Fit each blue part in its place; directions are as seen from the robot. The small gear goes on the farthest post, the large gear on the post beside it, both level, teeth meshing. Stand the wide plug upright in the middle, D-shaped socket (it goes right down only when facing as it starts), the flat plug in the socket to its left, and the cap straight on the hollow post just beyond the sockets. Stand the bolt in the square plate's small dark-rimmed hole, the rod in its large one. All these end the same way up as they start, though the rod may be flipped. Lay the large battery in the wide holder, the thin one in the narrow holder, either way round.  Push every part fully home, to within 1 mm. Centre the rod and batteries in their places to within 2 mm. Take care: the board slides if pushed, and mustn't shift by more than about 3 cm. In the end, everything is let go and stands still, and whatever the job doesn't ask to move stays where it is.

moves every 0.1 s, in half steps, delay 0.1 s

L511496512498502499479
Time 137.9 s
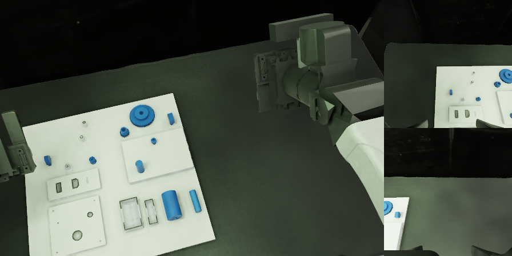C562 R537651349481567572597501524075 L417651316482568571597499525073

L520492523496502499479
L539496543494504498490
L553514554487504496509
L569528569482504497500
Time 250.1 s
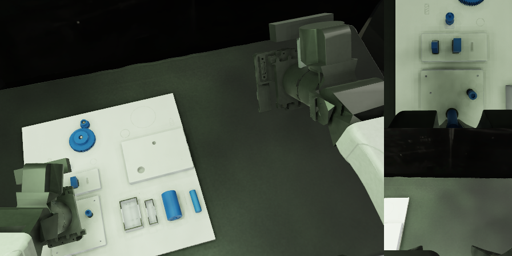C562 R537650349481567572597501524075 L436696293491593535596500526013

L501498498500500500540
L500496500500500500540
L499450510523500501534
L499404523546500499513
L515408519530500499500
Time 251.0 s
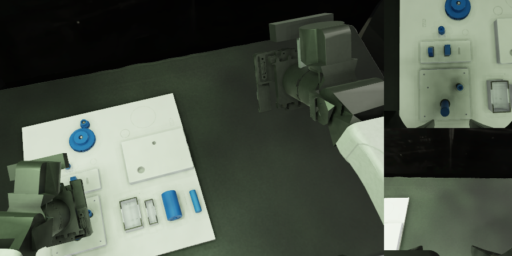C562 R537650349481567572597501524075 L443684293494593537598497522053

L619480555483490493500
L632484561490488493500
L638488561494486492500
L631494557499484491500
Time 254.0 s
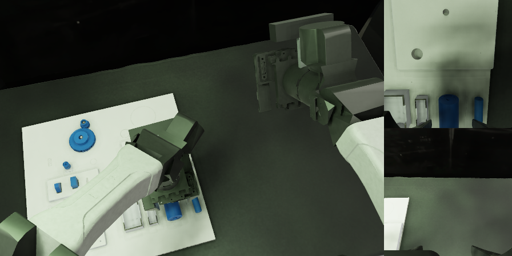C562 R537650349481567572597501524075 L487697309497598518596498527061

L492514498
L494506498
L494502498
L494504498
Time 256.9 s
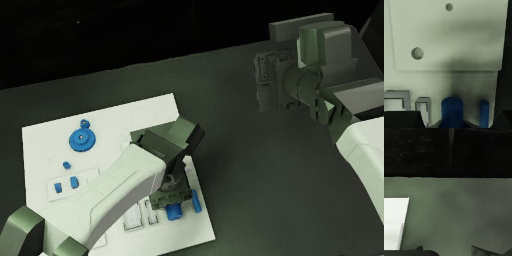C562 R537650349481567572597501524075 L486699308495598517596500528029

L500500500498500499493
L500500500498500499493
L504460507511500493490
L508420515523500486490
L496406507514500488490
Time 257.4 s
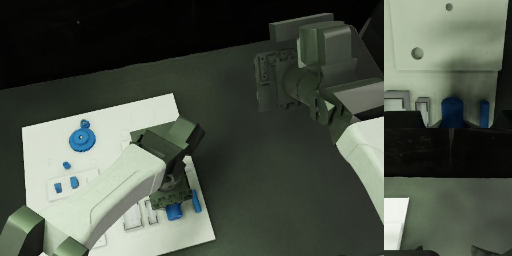C562 R537650349481567572597501524075 L486698308496598518596499528029

L483400501505500491490
L466426500492502493490
L451446508486502492490
L434460505478504489490
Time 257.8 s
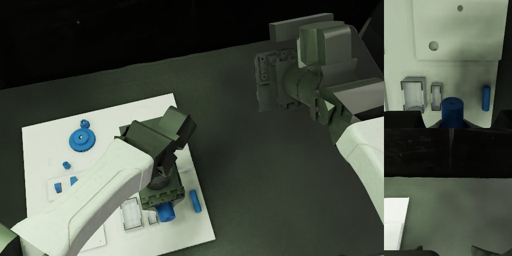C562 R537650349481567572597501524075 L478687305495600508596502529029

L426472503474506488490
L432490502477508487490
L441502503481510486490
L465512504491510487490
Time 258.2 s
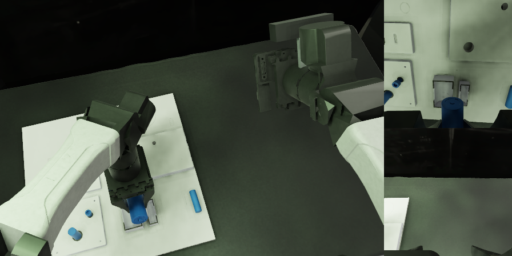C562 R537650349481567572597501524075 L466687303498600493595504530029

L484520505497510489490
L495522503500508492490
L499524502500504494490
L497514503
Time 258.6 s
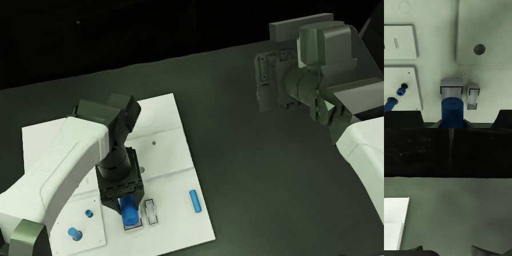C562 R537650349481567572597501524075 L464690303501599490596501526029

L499506504
L498500506
L498500506
L498500506
L498500506
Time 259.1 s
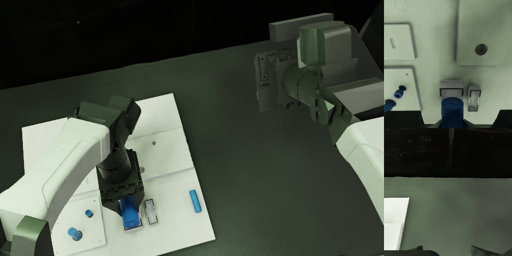C562 R537650349481567572597501524075 L464691303502599489596501526029

L497500503
hold
hold
L501496502
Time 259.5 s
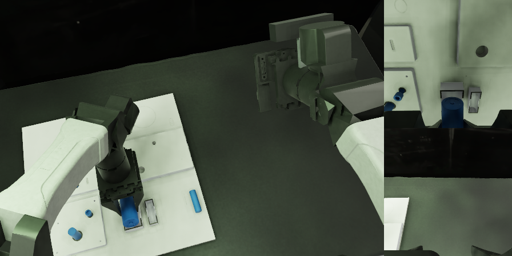C562 R537650349481567572597501524075 L464692303503599489596500526029

L501496502
L499496502
L499496502
L499496502
L499496502
L499496502
L499496502
L501496502
L501496502
L501496502
L501496502
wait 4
L500506500498500499490
L500514500496500499490
L500522500
L500532500
L497530495494500500490
L495528488489500501490
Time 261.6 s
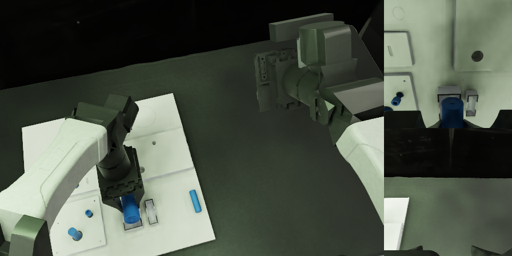C562 R537650349481567572597501524075 L465692305504600493596498526029

L496524486489500503490
L496524486489500503504
L498524487489500503490
L496524486489500503493
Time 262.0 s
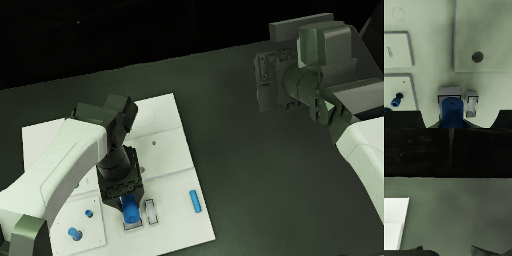C562 R537650349481567572597501524075 L464693305504600492596498526029

L498522487489500501493
L497516489493500502493
L500508494
hold
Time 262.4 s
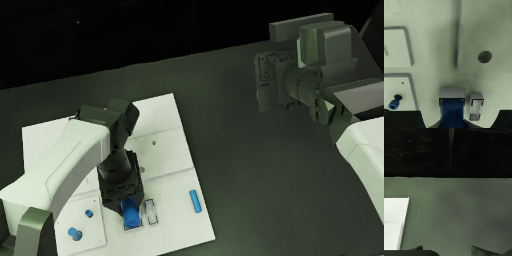C562 R537650349481567572597501524075 L464695304503599488596500526029

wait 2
L497506510502500501490
L496510520506500502490
L495510522515500505490
L494508521523500507490
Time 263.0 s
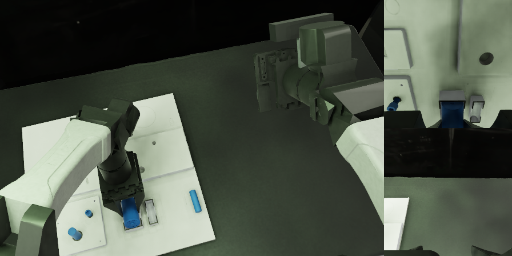C562 R537650349481567572597501524075 L464697304503599489596500526029

L495506515529500509490
L495504515534500511490
L493506515533498514490
L493506515533498516490
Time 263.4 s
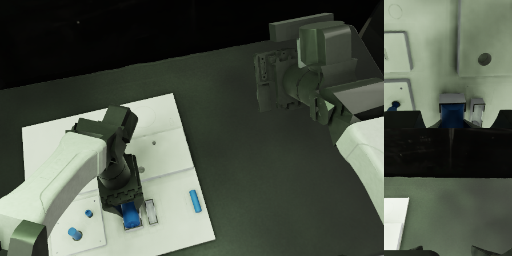C562 R537650349481567572597501524075 L464698304502600503597497525029

L493506515529496515490
L494506513527496514490
L496504505517496512490
L496502499508496509490
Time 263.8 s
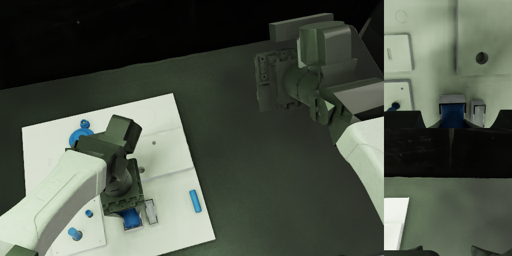C562 R537650349481567572597501524075 L464699304499599512597498525029

L498502499505496506490
L498502501505496506490
L498500501505496506490
L498500501505498506490
L500498500503498503518
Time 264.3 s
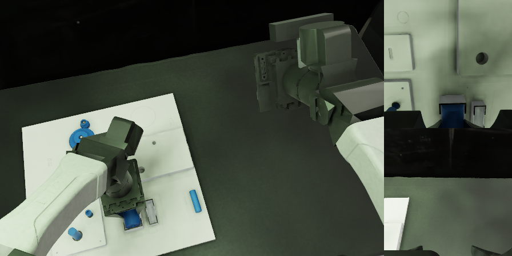C562 R537650349481567572597501524075 L464699304499599513597498525031

L500496500500500500518
L501452509516500495513
L500412515531502493500
L513406512525502495500
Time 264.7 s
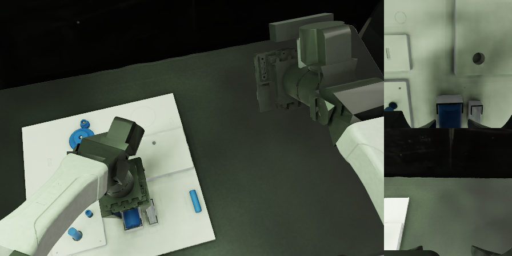C562 R537650349481567572597501524075 L465696305501598517596495526045

L525420508509500499500
L550454513498498501500
L576468525498496501500
L599480532499494502500
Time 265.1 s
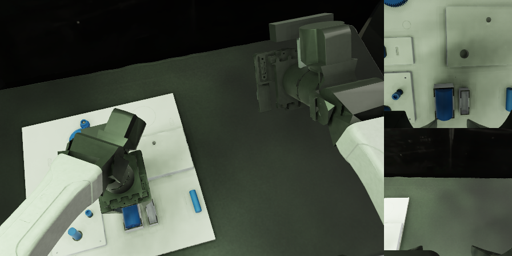C562 R537650349481567572597501524075 L470687305500599517597496524045

L612486536501490502500
L614492539506488500500
L610496538511488497500
L593504532511486497500
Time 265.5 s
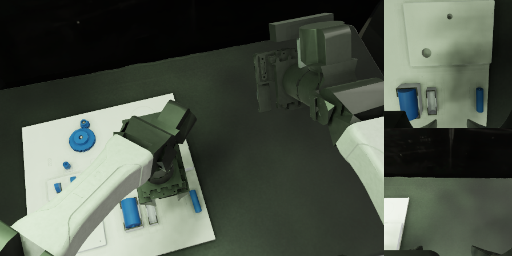C562 R537650349481567572597501524075 L488689309498599516597498525045

L583512530511488497500
L559520526509490497500
L543524524509492497500
L526516518507494496500
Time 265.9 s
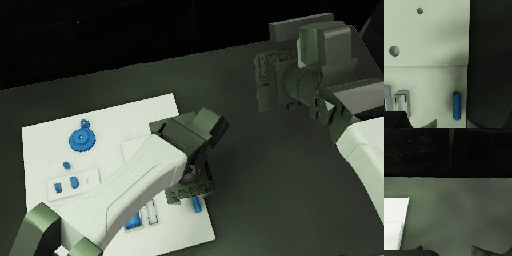C562 R537650349481567572597501524075 L498695312498598519596496528045

L515512511505496497500
L509506505
L506506500
L504504499
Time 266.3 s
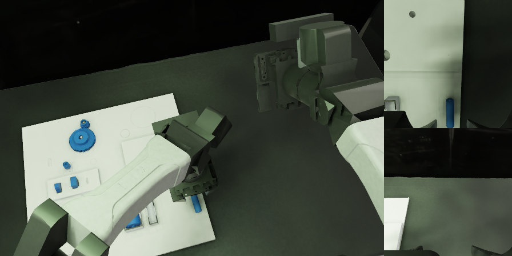C562 R537650349481567572597501524075 L499696313499598520596495529045

L504504499
L506502500
L504502499
L504502499
hold
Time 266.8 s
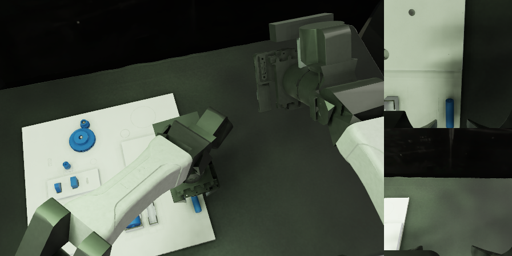C562 R537650349481567572597501524075 L499696313499598520595495529045

hold
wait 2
L501512498497500503495
L499526496494500505495
L499528496494500506500
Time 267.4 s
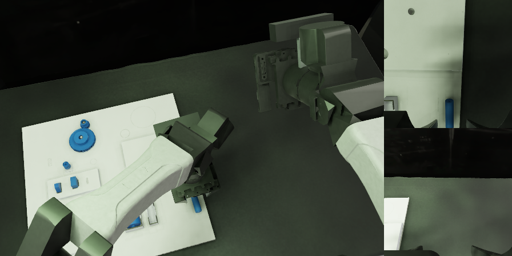C562 R537650349481567572597501524075 L499698312497598519596497529037

L497522497494500505500
L498512499
L500504500
hold
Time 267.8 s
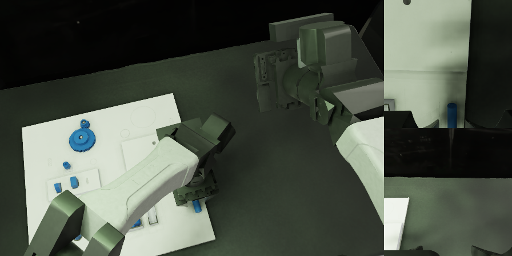C562 R537650349481567572597501524075 L499701312495599516596500529039

hold
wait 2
L500500500500500500467
L500500500500500500467
L500500500500500500480
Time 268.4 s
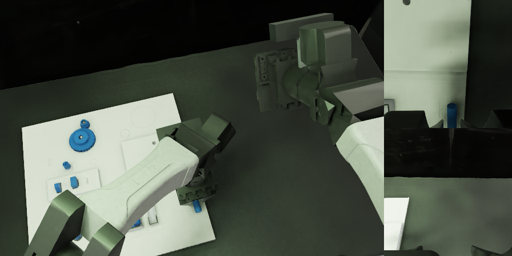C562 R537650349481567572597501524075 L499701312495598517596500529012

L500500500500500500494
L500500500500500500494
L500500500500500500494
L505462506508500494490
L509424513519500487490
L492420506510500488490
L474424496502502492490
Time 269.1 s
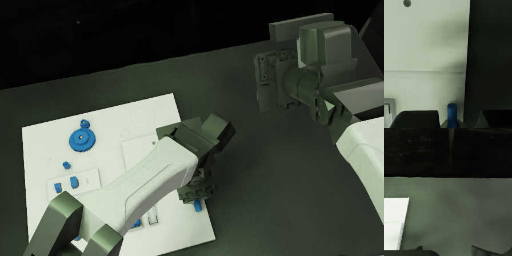C562 R537650349481567572597501524075 L499696312497598519596497529012

L448446486489504496490
L431462485480504496490
L418464488478506491490
L413464482476508489490
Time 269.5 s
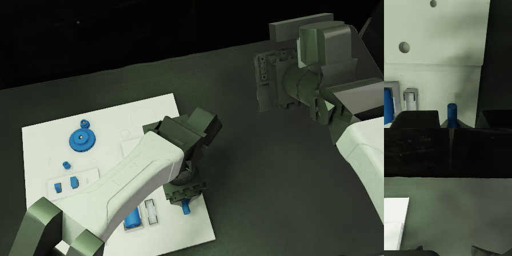C562 R537650349481567572597501524075 L489695309494600508595503531012

L420470475479510487490
L428478474481512486490
L453492482490512486490
L471502487495510488490
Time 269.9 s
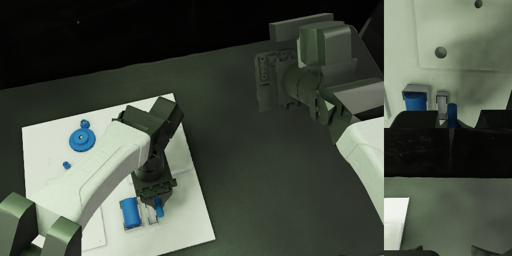C562 R537650349481567572597501524075 L477695306497600496596504529012

L486502490499508491490
L494498498503506490490
L497490503505504491490
L497486503504502493490
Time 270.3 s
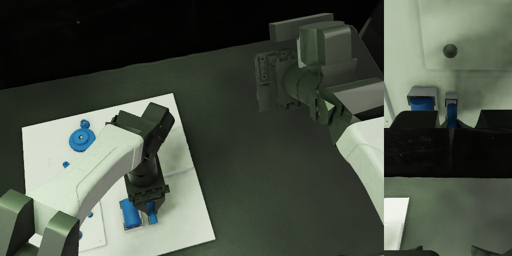C562 R537650349481567572597501524075 L475698304498600494596504527012

L499482504504502493490
L499482504504502493490
L499482504504502493490
L499482504504502493490
L499482504504500493490
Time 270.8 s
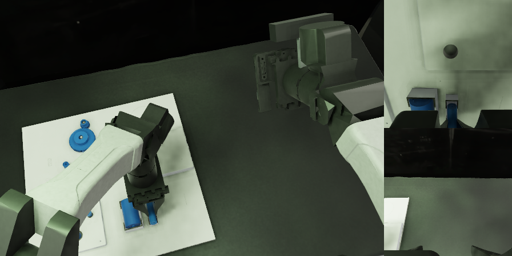C562 R537650349481567572597501524075 L475697304499600494597502526012

L499486504504500495490
L498492501
hold
hold
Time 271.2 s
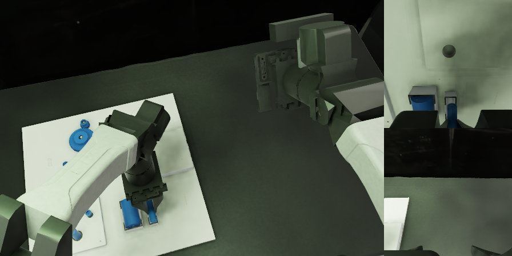C562 R537650349481567572597501524075 L475696305501600495597500526012

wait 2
L498506499498500499490
L496514499499502498490
L496518499
L498520499
L500512500
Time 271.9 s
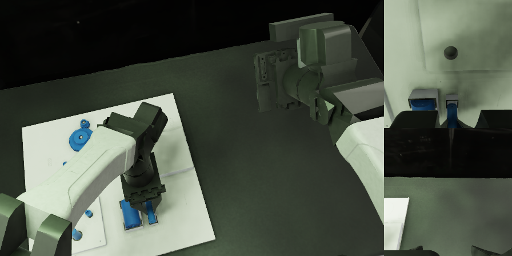C562 R537650349481567572597501524075 L474698305502600496597499525012

L502510501
L501508498
L501508498
L501508498
L501508498
L501508498
L501508498
L501508498
L501508498
L501508498
L501506498
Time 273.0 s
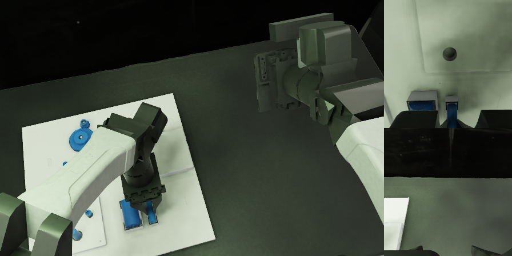C562 R537650349481567572597501524075 L475699305503600495597499525012

hold
hold
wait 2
L498502508
L495506515504500501490
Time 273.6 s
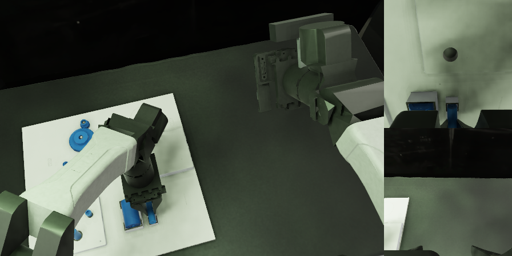C562 R537650349481567572597501524075 L475699305502600494597499525012

L497506518513500504490
L494504519523500507490
L494502513526500510490
L492498512528498511490
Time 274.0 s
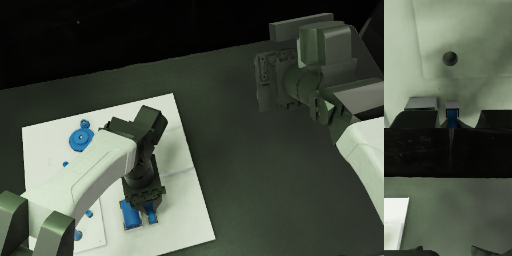C562 R537650349481567572597501524075 L474701306503600502597497524012

L493496510528498513490
L493498510527496514490
L494500505521494513490
L496500501517494512490
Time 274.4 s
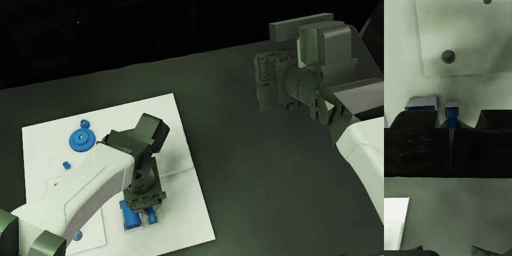C562 R537650349481567572597501524075 L474701306500599511597497523012

L496502501512494508490
L496502501508496507490
L496502501506496506490
L496502501505496506490
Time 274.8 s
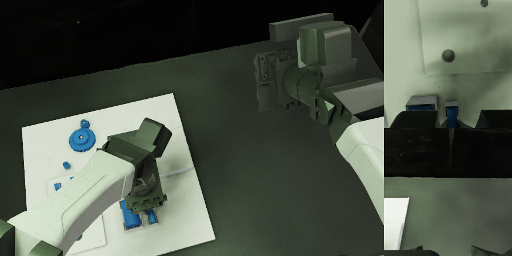C562 R537650349481567572597501524075 L474701306499599514597498523012

L496502501505496506490
L496502501505496506490
L496502501505496506490
L496502501505496506490
L498498501503498503514
L500496500500500500511
L504458507514500494510
L498420514525500493500
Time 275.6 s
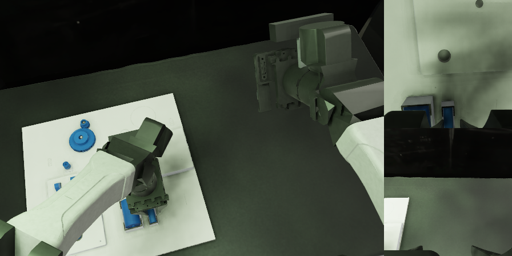C562 R537650349481567572597501524075 L476701306501599515597495523024

L494376506520500496500
L490348497510500501500
L490346505509500505500
L491350516515498505500
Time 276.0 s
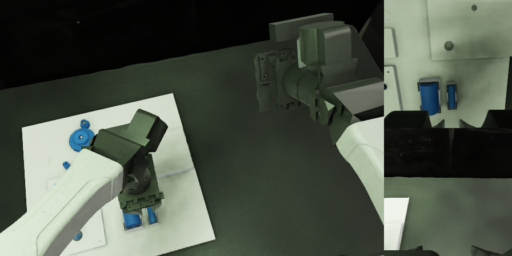C562 R537650349481567572597501524075 L474681303500599514597497523022

L478366512520498508500
L468378509526496510500
L456404501534496511500
L445422496540496512500
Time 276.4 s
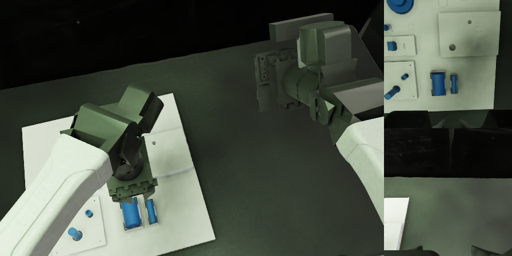C562 R537650349481567572597501524075 L470666303496597522597498524022

L449452491534496511500
L453484490526494512500
L466504494514496510500
L474508496508496509500
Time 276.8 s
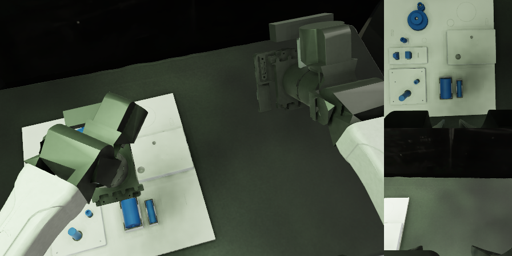C562 R537650349481567572597501525075 L466665301492594532597499525022

L481496500509498505500
L484486499510498503500
L485482500510498503500
L487480500510498501500
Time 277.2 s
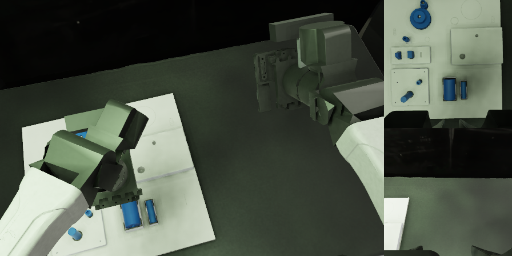C562 R537650349481567572597501525075 L465666301491594532597500525022

L487482500508498500500
L487482500508498502500
L489484501506498502500
L494492500
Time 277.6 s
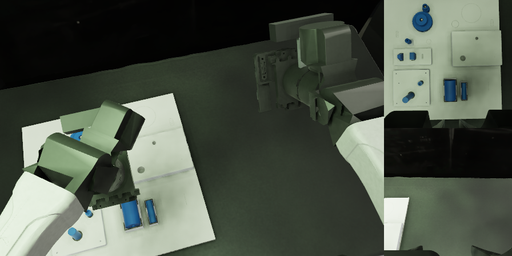C562 R537650349481567572597501525075 L464664302491593535597500525022

L496496501
L498496499
hold
hold
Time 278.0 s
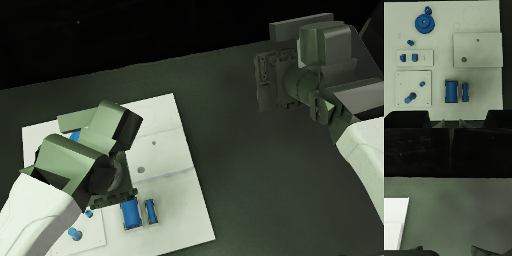C562 R537650349481567572597501525075 L464664302490593536597500526022

hold
hold
hold
hold
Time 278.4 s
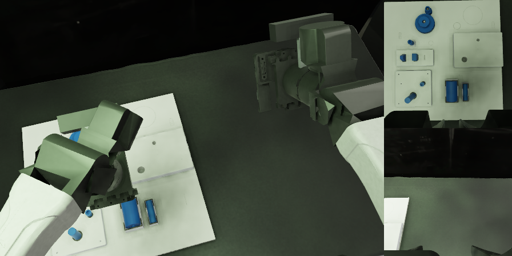C562 R537650349481567572597501525075 L463664302490593535597500526022

hold
hold
hold
hold
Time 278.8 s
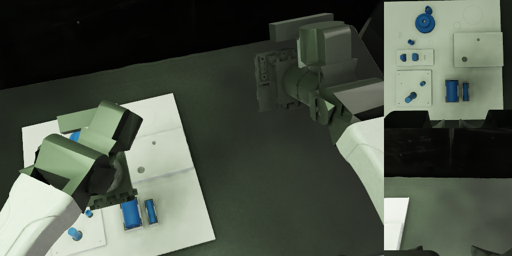C562 R537650349481567572597501525075 L463664301490593535597500526022

hold
hold
hold
hold
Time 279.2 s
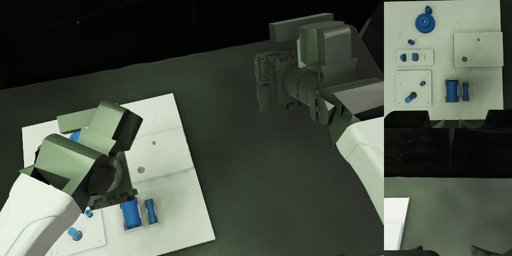C562 R537650349481567572597501525075 L463664301490593535597500526022

done
